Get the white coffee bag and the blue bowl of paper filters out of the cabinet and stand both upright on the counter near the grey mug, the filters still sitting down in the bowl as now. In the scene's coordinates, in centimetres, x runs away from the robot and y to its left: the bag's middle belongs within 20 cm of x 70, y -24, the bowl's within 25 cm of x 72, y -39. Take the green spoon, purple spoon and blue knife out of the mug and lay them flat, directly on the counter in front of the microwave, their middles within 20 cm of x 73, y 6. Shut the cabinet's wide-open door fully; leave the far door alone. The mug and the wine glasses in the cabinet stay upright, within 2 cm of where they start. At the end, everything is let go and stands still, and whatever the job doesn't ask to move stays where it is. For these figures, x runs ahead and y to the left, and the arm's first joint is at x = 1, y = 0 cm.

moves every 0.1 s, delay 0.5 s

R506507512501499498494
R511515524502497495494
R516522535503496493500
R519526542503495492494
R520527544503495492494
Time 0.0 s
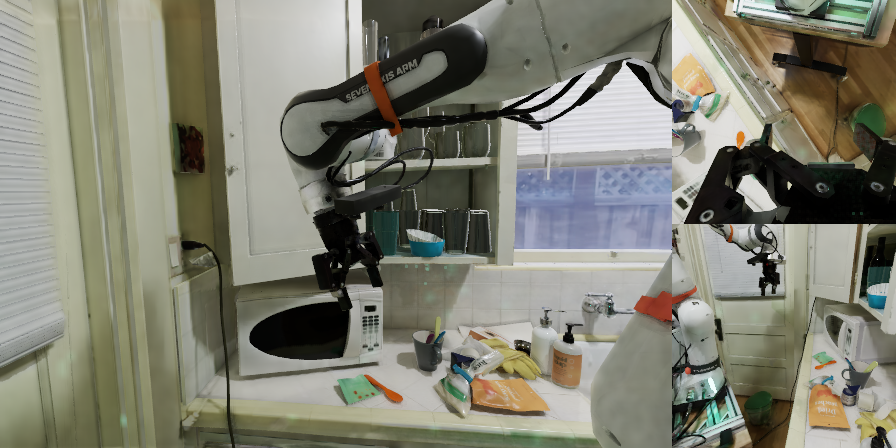C506 R517547384531595495433518428087e589469316

R521526544503495492500
R515519533502495495500
R516518533502495495494
R517518535503494494494
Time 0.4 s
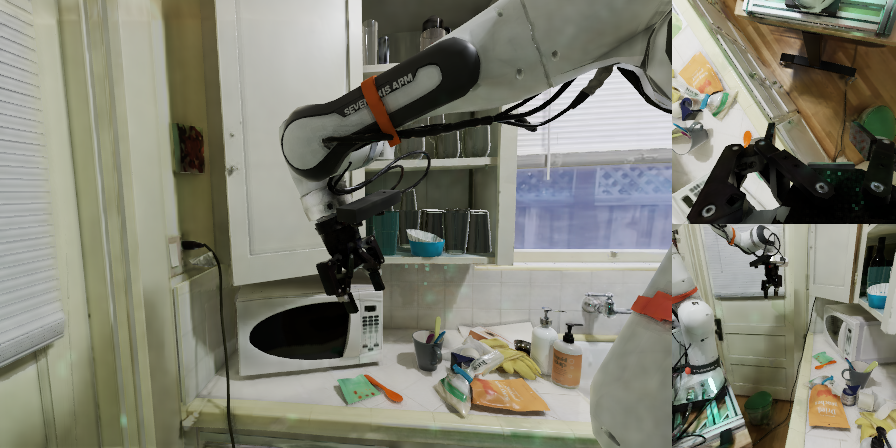C506 R519550389536593498435523427080e587469318

R520520539504494493500
R516517531503495495500
R517518532502495495494
R518519535502495494494
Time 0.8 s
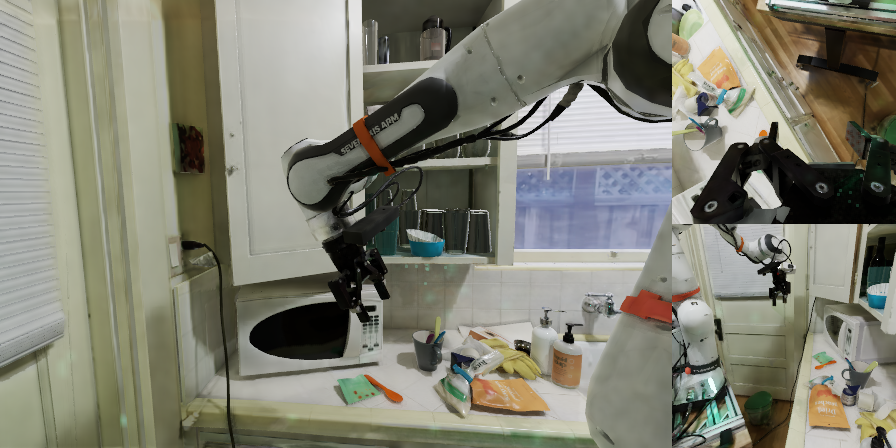C506 R524558400543590501440530426074e583469324

R521521539503494493500
R516517532502495495500
R517519532502495495494
R518519534502494494494
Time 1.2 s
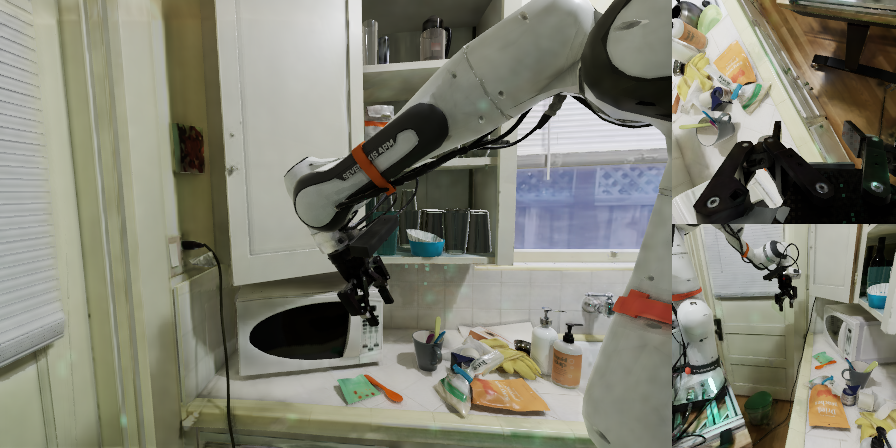C506 R529564410548587506445536424068e581469329

R521521539503493493500
R517517531502495495500
R518519532502495495494
R519519534502494495494
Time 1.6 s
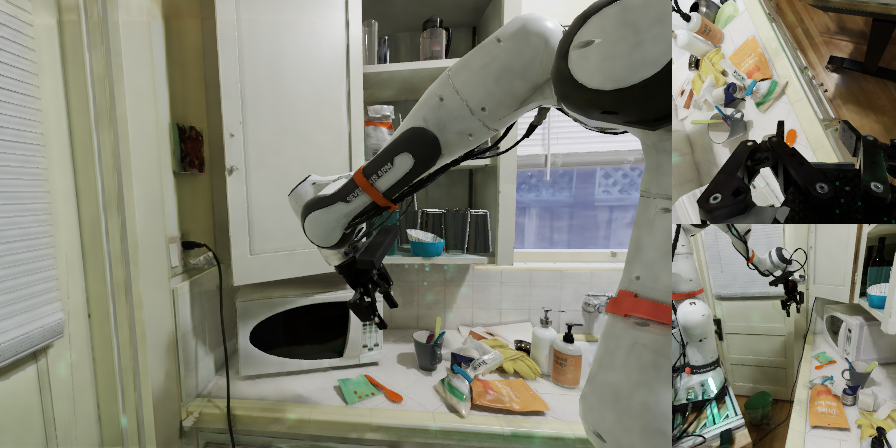C506 R534569419553584511450541423062e578470334

R521520538502493494500
R517517530501494495500
R518518531501494495494
R518519534502494494494
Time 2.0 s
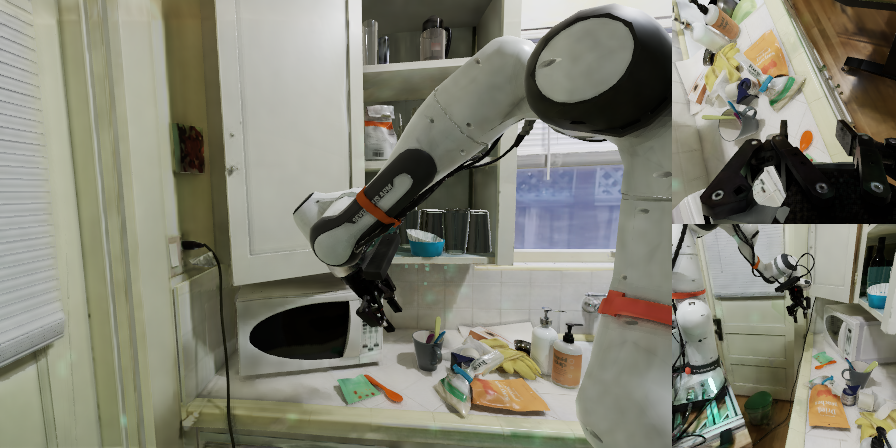C506 R539575428558580515457546423055e576471339

R521520539503493494500
R516517532502495495500
R517518533502495496494
R517518536503495495494
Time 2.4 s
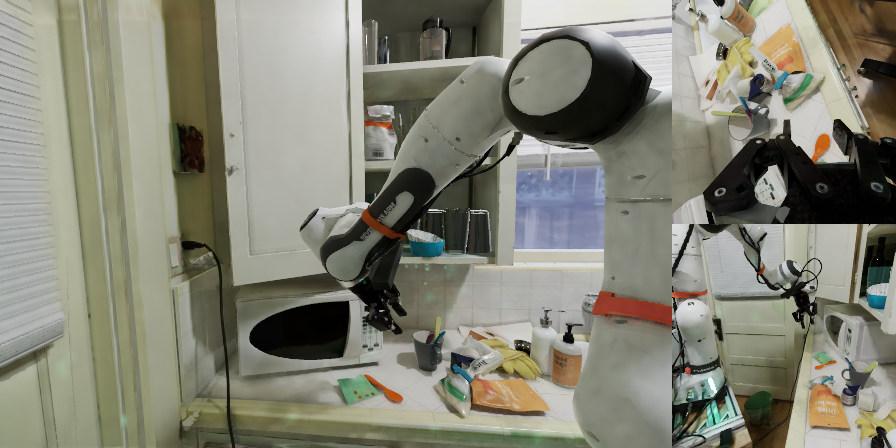C506 R545580437561577520463550422049e574473344

R520520541503494494500
R515516533503496496500
R516519534503496496494
R516518536503495496494
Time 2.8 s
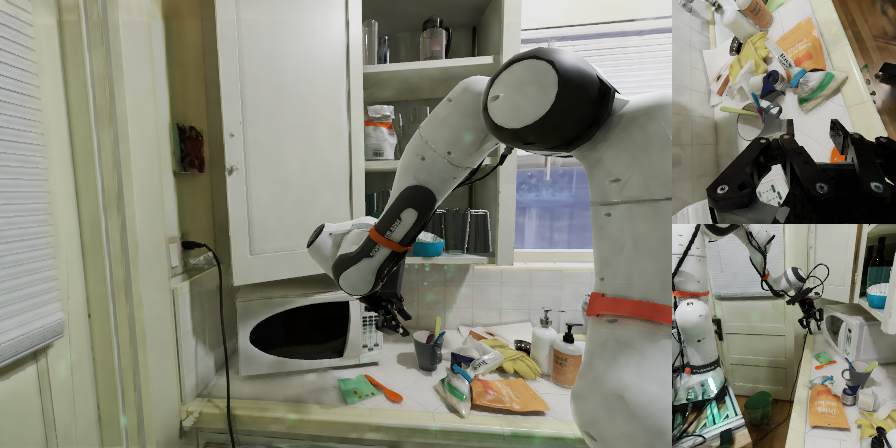C506 R550586445564572525471554421043e572474350

R517518537504495496500
R516517533503496496500
R514515530503496497500
R511513526503497498500
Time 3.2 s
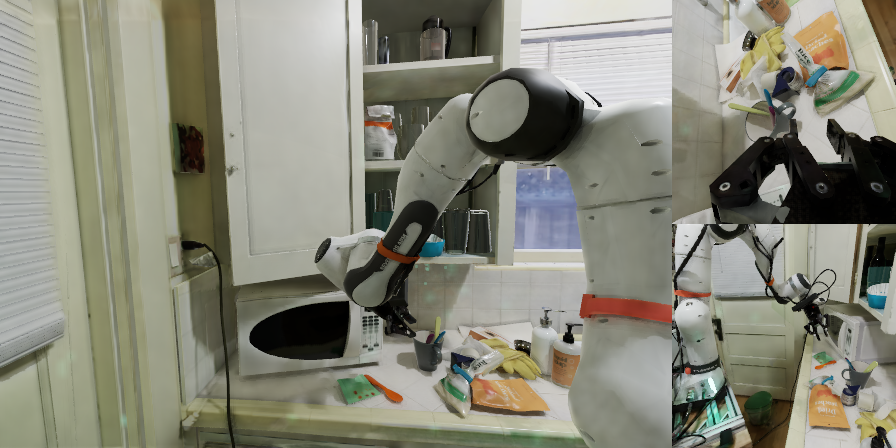C506 R556591454567568530478556420037e571477356

R508510523503497498500
R507508520502498499500
R506507518502498499500
R505506517502498499500
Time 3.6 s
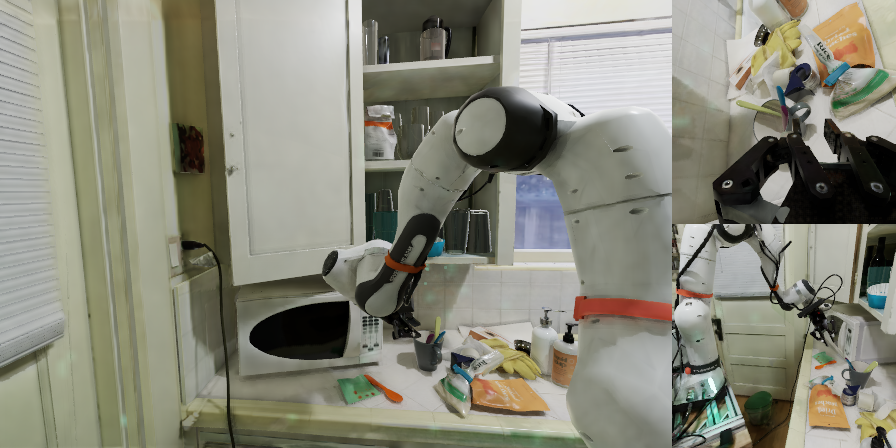C506 R561596462568564535485559421031e570480361

R505506516502498499500
R505506516502498500500
R505506516502498500500
R504505514
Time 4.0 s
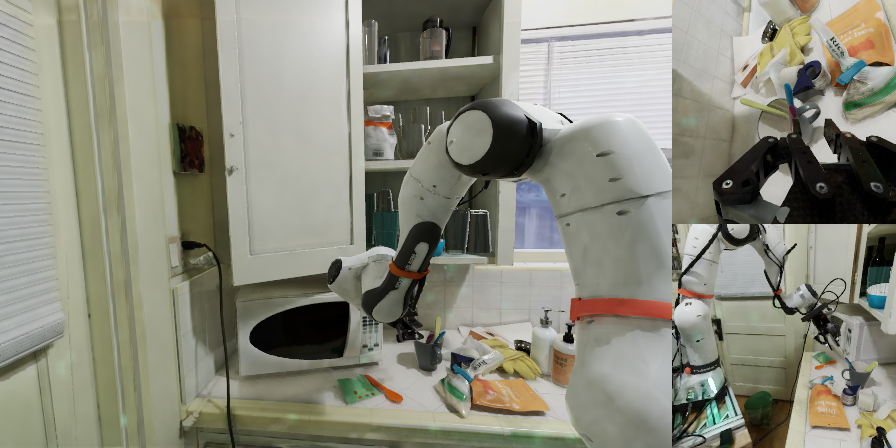C506 R564599466569562537489560421031e569482365

R503503511
R501502509
R501501508
R501501508
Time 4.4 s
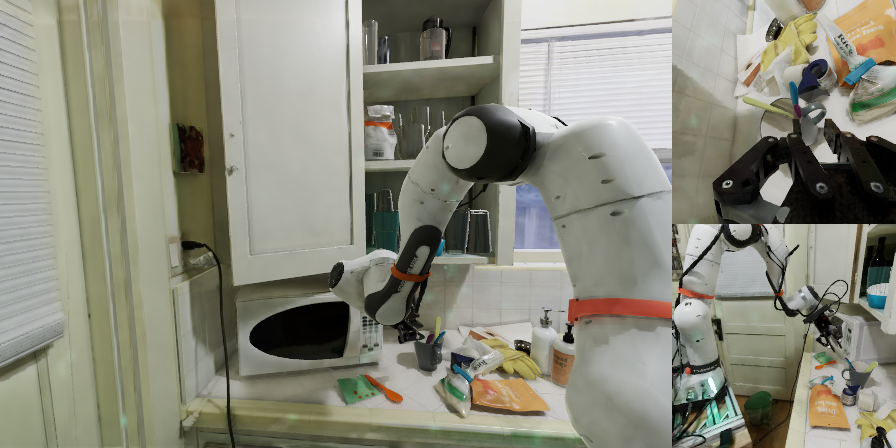C506 R565601469569561539491561421031e569483366

R501501508
R501501506
R501501504
R500501502
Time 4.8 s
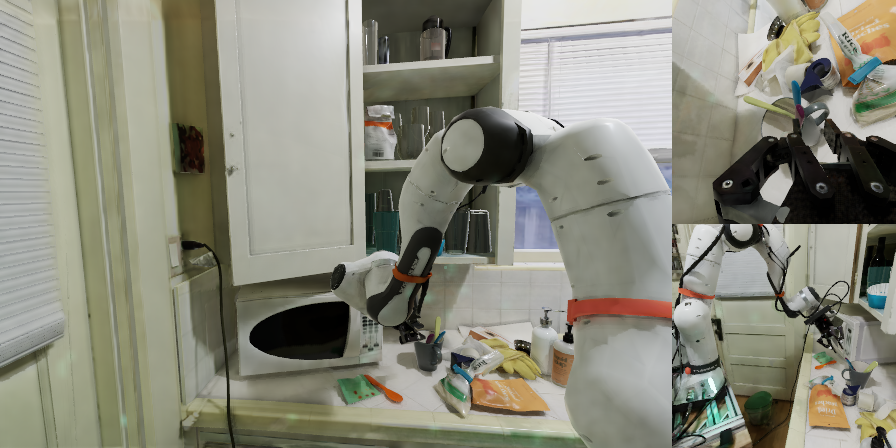C506 R566601470569560539492561421031e568484367

hold
hold
hold
hold
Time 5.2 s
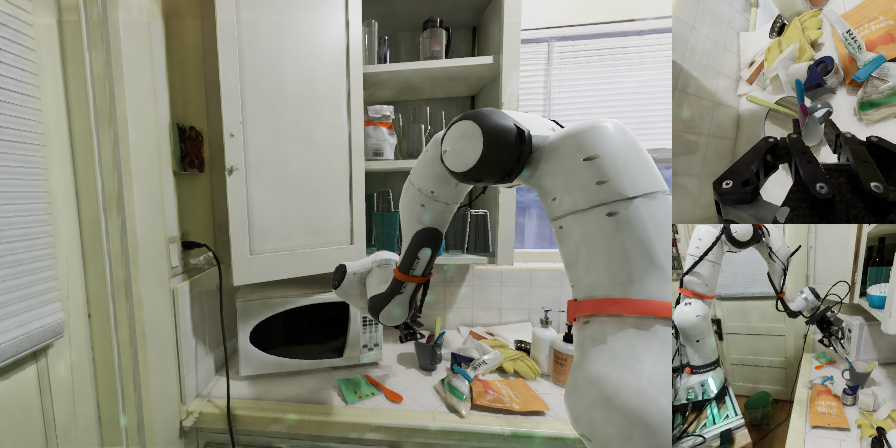C506 R566601471569560540492562422031e569484368

R502504503498500495500
R504508506496501490500
R511513510496501490500
R517516512496501490500
R519515512497500493500
R521512511498500494500
R519508509498500496500
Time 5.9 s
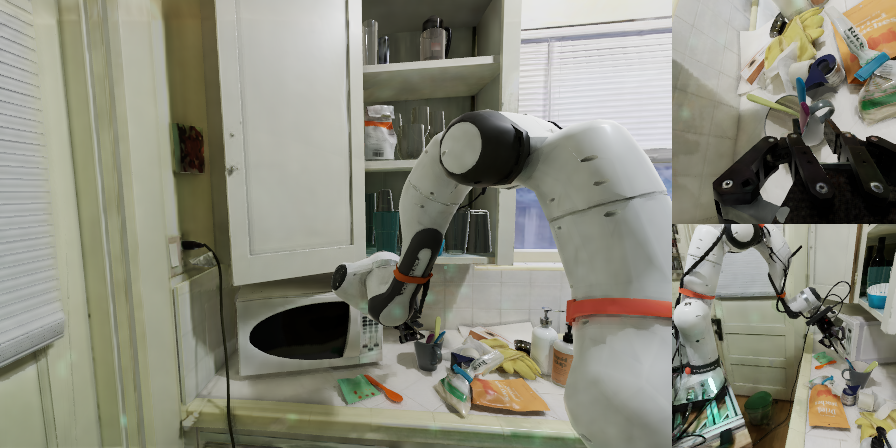C506 R567602472569560541492562422031e568485369

R516507508
R511505506
R508505505
R505503503
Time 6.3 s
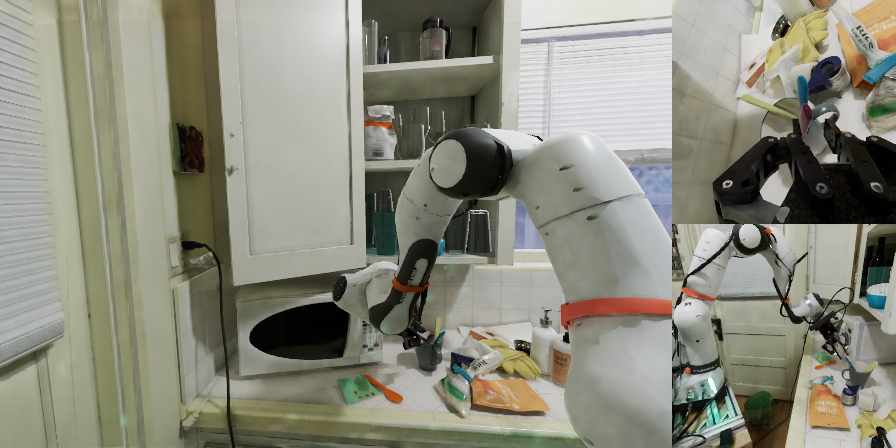C506 R571608476573556539496561421031e566489374

R504502503
R502501502499500500468
R501501501499500500468
R501500501499500500472
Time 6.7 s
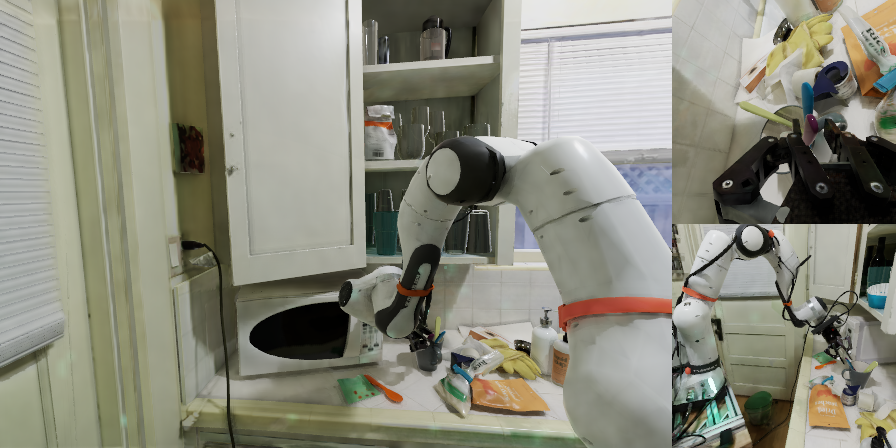C506 R576610478574555538497560420031e567491376

R501500500499500500481
R501500500499500500491
R500501500499500500492
R500501500499500500492
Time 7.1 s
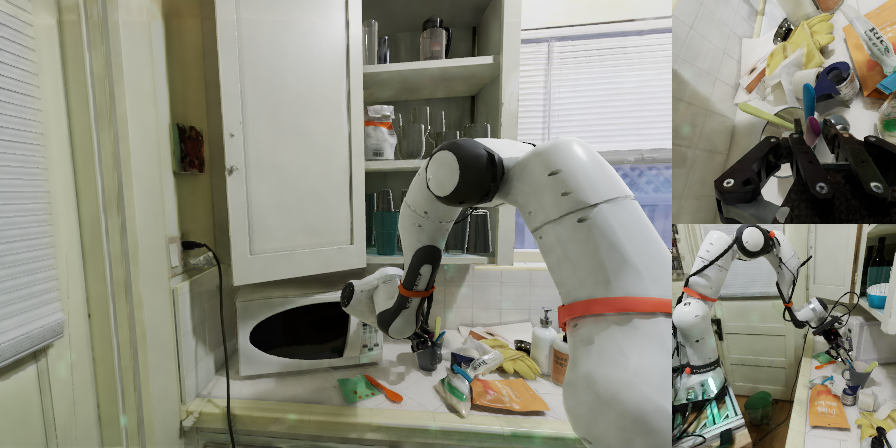C506 R577611478575555538497560420023e567492377

hold
hold
hold
hold
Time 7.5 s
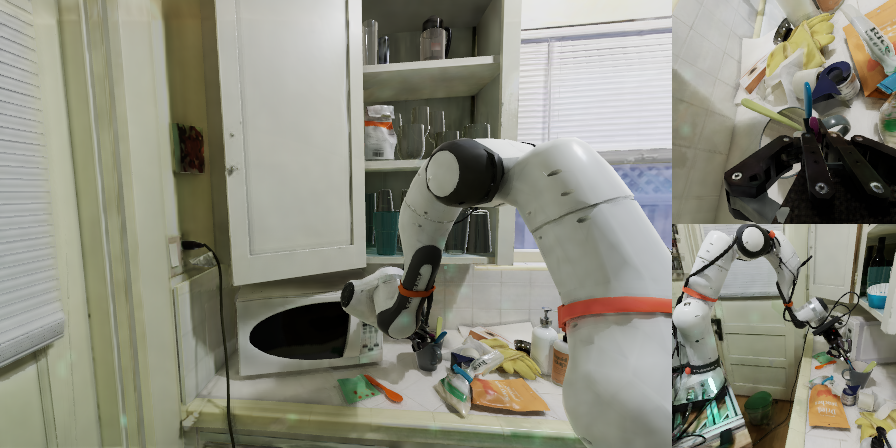C506 R577611479575555538497560420008e567492377

hold
hold
hold
hold
R501495495
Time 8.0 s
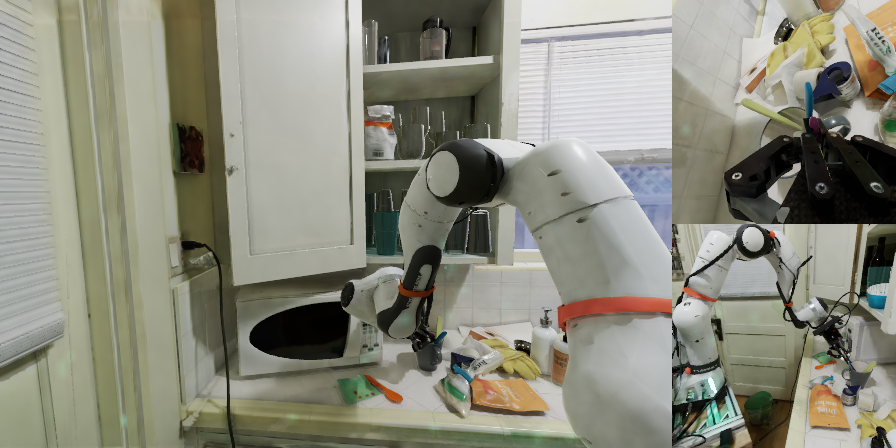C506 R577611479575555538497560420008e567492377

R502489491
R504480486
R505471480
R506459478
R507451476
R506445477
R506441479
R507440480
R506441481
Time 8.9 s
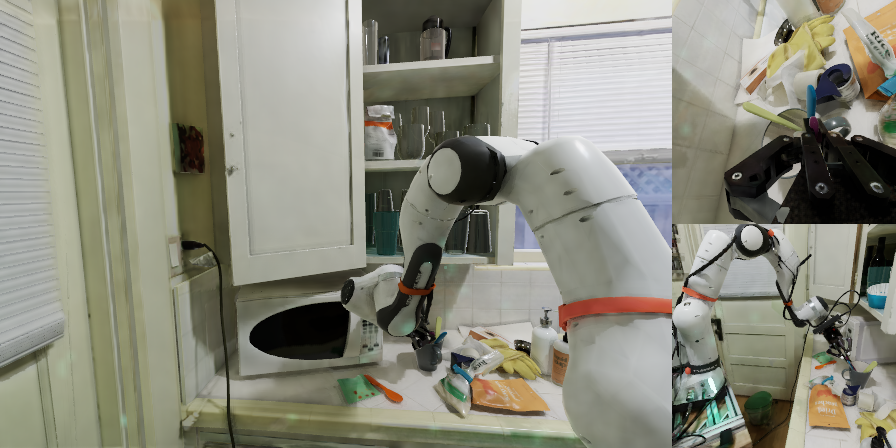C506 R577608478574555538497560420008e568490375

R505457481
R504472481
R504485481
R504492482500501497492
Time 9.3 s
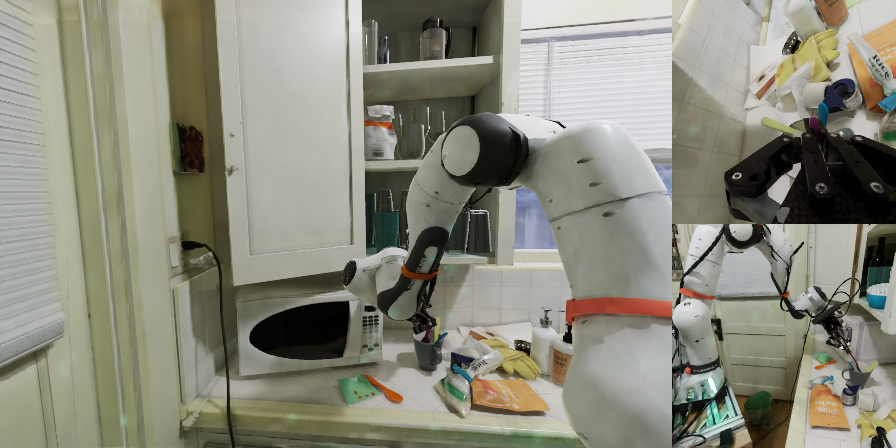C506 R577595477573556538496560420008e571484368

R503493484500501497492
R503492485500501497492
R502491488
R501492492
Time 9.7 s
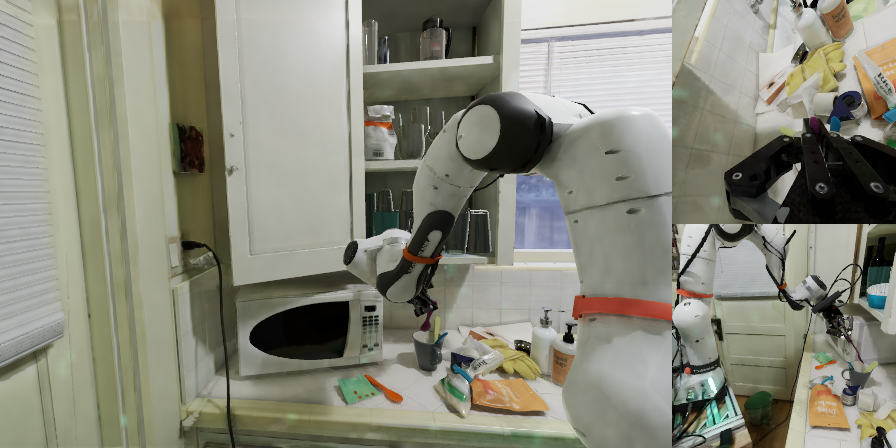C506 R578584476573556539496560420008e573480362

R501494495
R501498498
hold
R500502502
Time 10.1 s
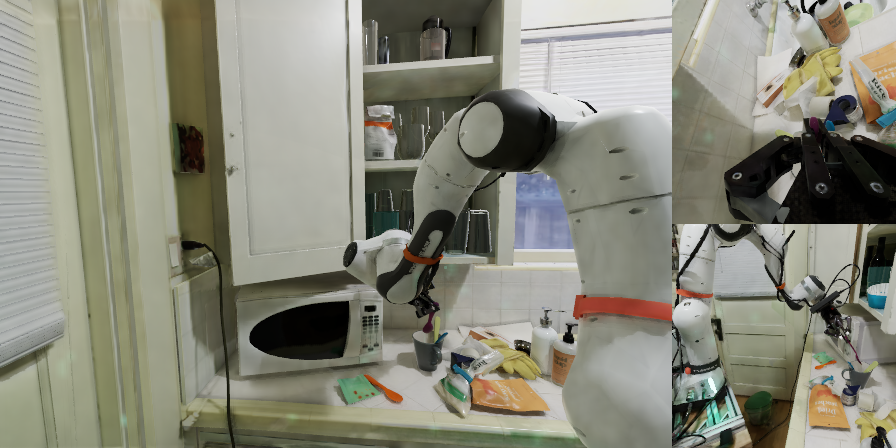C506 R578584474574555538497559419008e573479361

R499502503
R499502503
R499502503
R499502503
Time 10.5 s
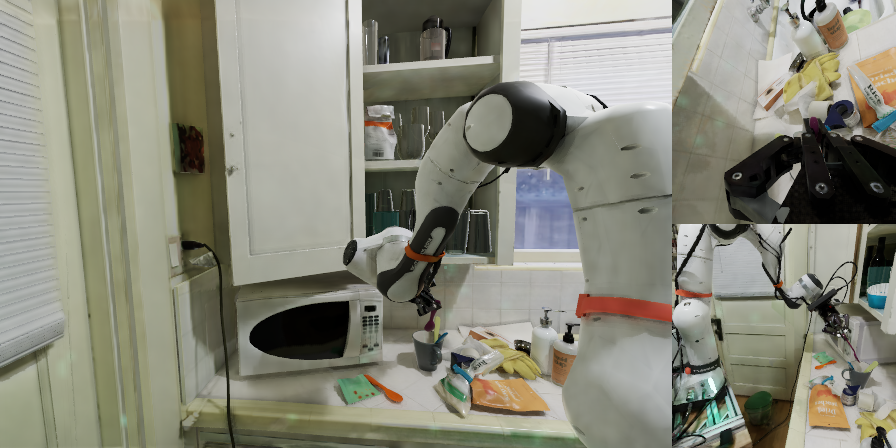C506 R579582472575555538497559420008e574478359

R499502503
R499502503
R499501503
R499501503
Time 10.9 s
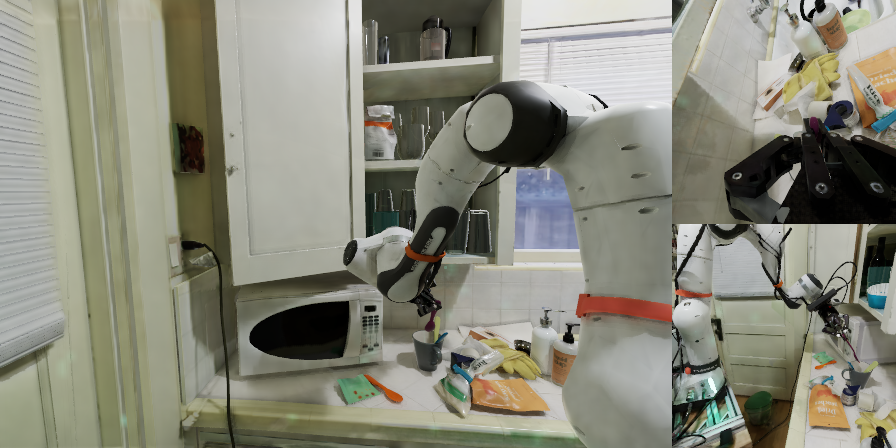C506 R579582471575555538497560420008e574478359

R500500503
R500499503
R500499503
R500499503
R500500502
hold
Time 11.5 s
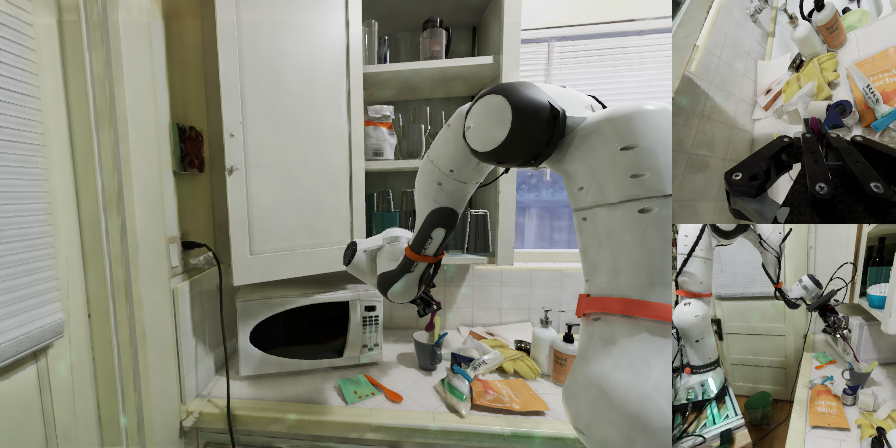C506 R579583471575555538497560420008e574478359

hold
hold
hold
hold
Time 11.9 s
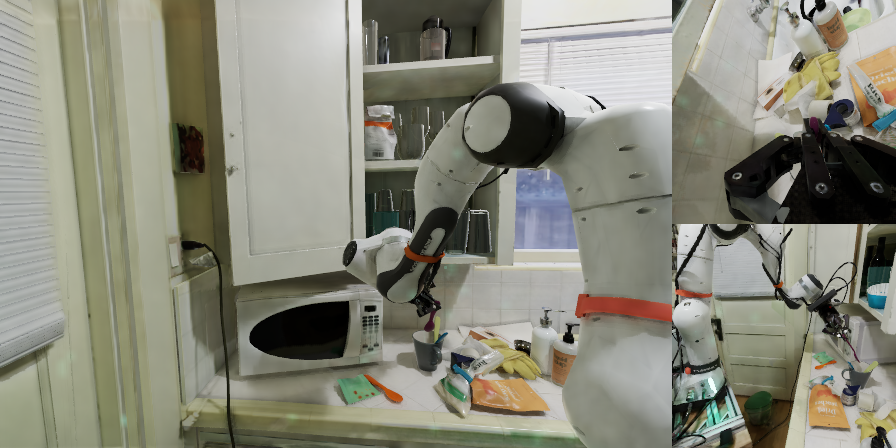C506 R578583472575555538497560420008e574478359

R486503497500498504492
R471507495499496508492
R467508494499496510492
R460512490499495512492
R457514488498495514492
R456515486498495515492
R455517484497495515492
R454519483497495516492
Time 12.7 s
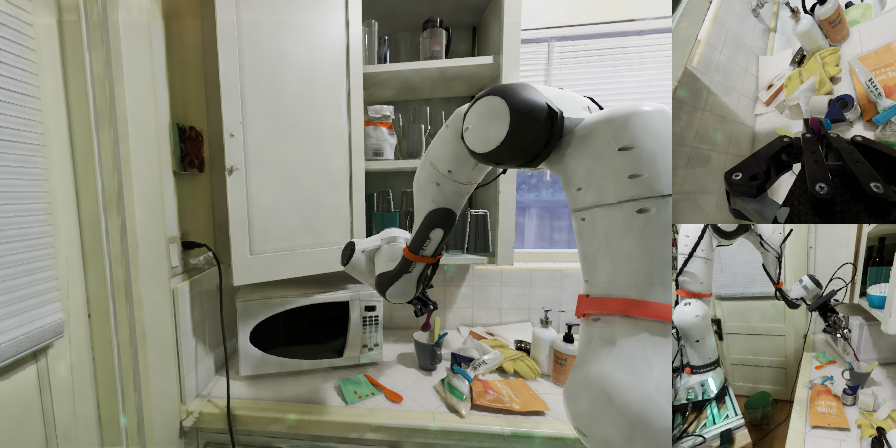C506 R575584472573556540498560420008e573478360

R455520482497495516492
R455521482497495516492
R455521483497495516492
R457521484497495515492
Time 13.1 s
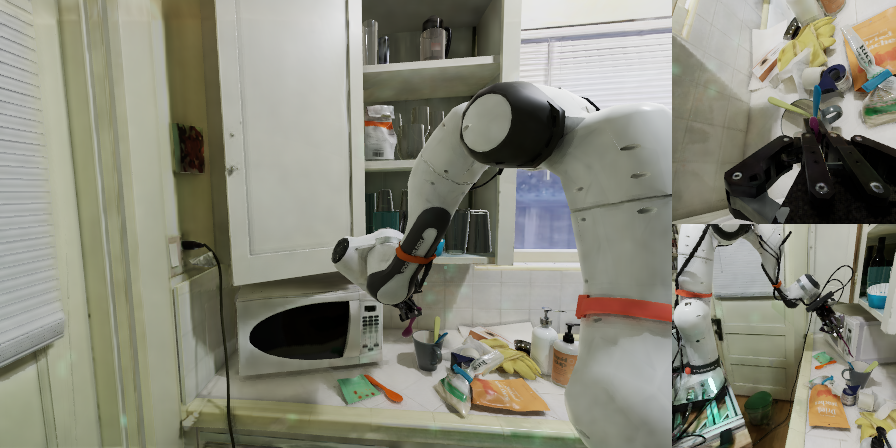C506 R563587471564564543496559419008e572478359

R456521485497495515492
R455522486497495515492
R455522487496495515492
R454522487496495515492
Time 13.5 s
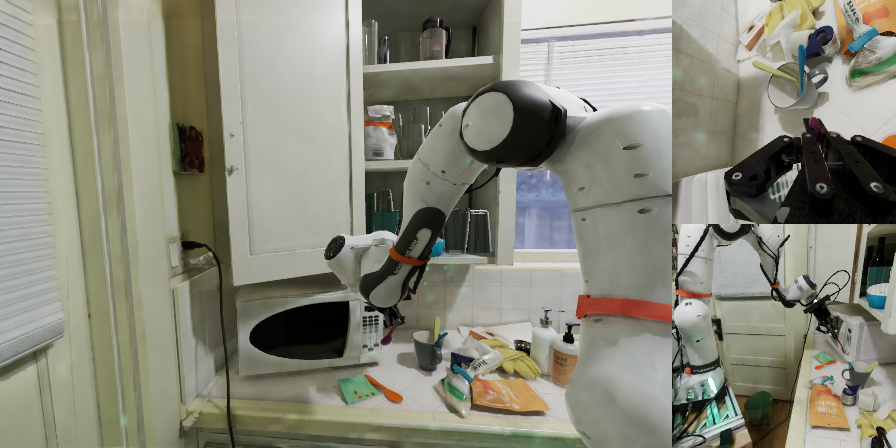C506 R549593469552572545493557418008e571478359

R452522488496496515492
R452521490497496515492
R450520492497496516492
R449519494497495516492
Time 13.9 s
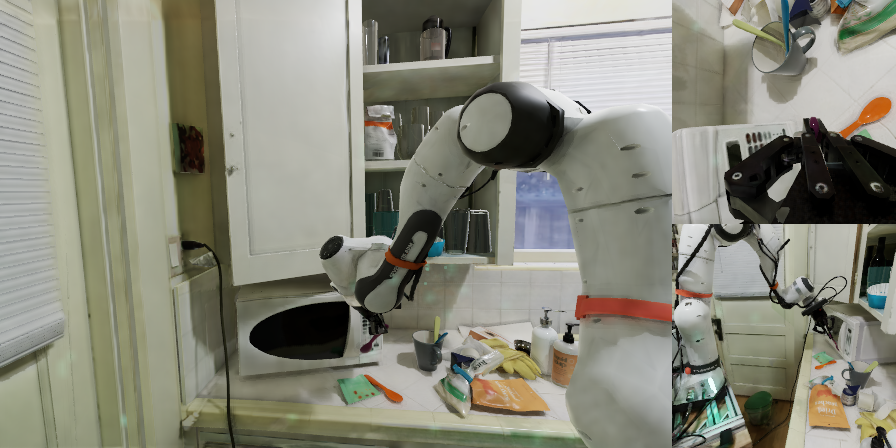C506 R536598466539579547491554416008e570479359

R449519495497495516492
R449518496497495517492
R448518496497496517492
R448518496496496517492
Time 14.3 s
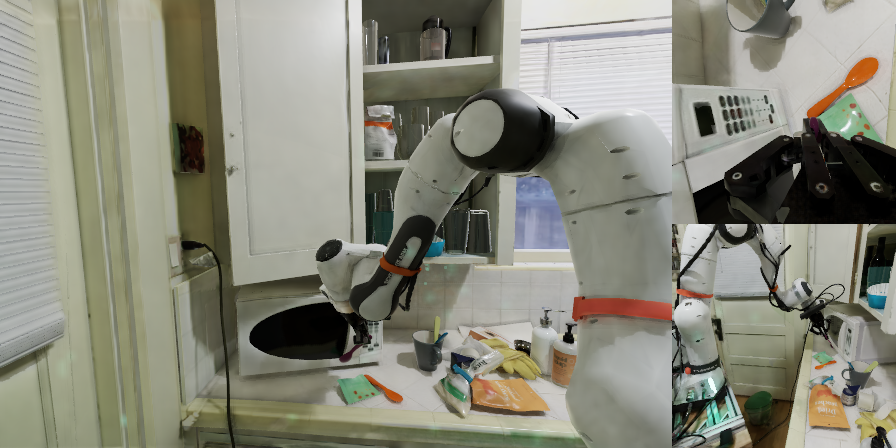C506 R524604464526585547489551414008e569480362

R447517497496496517492
R447516497496496517492
R447516498497495517492
R447515499497495518492
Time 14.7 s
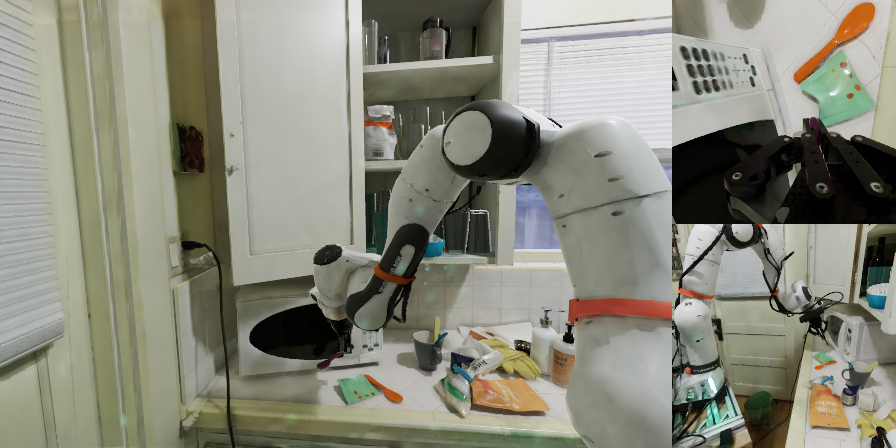C506 R510610462511588546488547413008e566483366

R447515500497496518492
R447514500497496518492
R446514500497496519492
R445513501497496519492
